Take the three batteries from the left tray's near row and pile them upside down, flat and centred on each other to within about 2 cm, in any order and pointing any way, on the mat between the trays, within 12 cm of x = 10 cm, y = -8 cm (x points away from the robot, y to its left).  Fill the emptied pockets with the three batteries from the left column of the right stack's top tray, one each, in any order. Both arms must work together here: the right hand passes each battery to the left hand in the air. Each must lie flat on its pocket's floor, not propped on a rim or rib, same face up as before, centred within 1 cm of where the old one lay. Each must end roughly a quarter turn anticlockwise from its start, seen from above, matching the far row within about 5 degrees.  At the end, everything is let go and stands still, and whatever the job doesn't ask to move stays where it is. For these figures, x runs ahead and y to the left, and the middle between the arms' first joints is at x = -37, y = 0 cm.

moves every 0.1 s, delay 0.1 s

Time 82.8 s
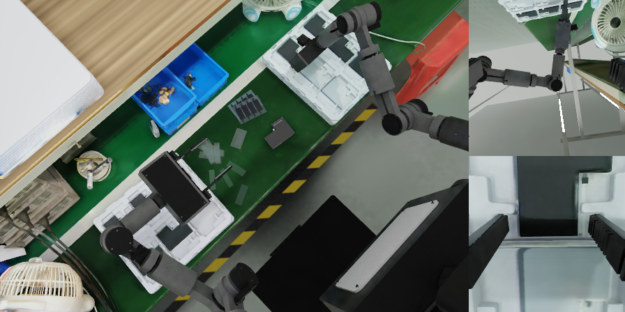C576 R552791401481596520572499570056e604739331 L490738310569530566436482575087e493735224

R500505500 L500502500490502516500
R500505500 L500502500490502516500
R500503500500499500476 L501502500490502515500
R500501500500499501476 L500502500490502516500
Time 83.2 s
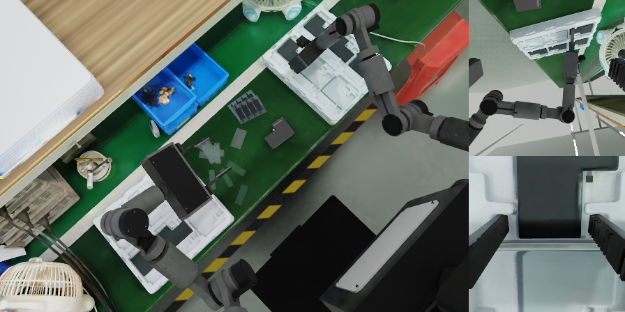C576 R552792401481596520571499571051e605739331 L490740310561555557443480580087e491730228

R503504498499500500485 L500501500491502516500
R501499499500500500489 L500501500490502515500
R500496499500500500490 L500502499490502515500
R500493500500500500490 L500501499491502516500
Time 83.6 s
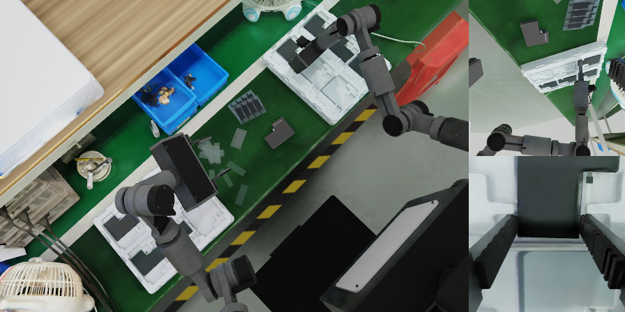C576 R552792401480596520571500571043e605739330 L490740309547576545451480585087e489724233

R500495500 L500500500495501509500
R500496500 L500500501495501508500
R500494500 L500501500493501511500
R500494500 L500500500494501509500
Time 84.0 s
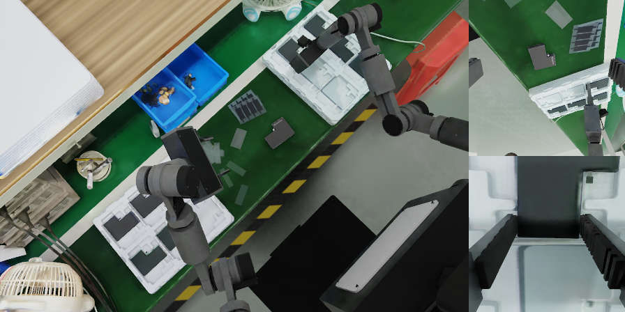C576 R552791400481596520571500570043e605739331 L490741309534587536456481588087e489719236

R500494500 L500500500494501508500
R500495500 L500501499494501509500
R500495500 L500500500495501509500
R500496500 L500500500496501507500
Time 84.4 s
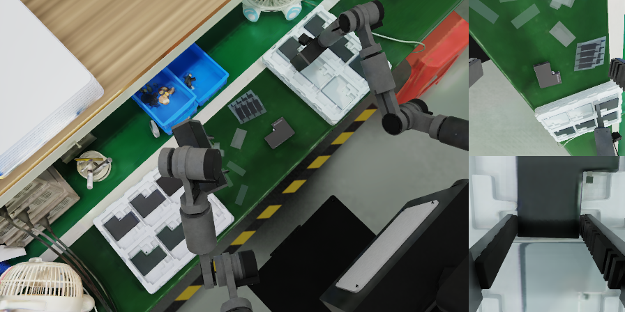C576 R552789400481596519571500570043e604739331 L490741309524593528459483590087e490715239

R500494500 L499496500494501510500
R500491500 L499494500491501514500
R500490500 L500493500490502516500
R500491500 L499492500490502516500
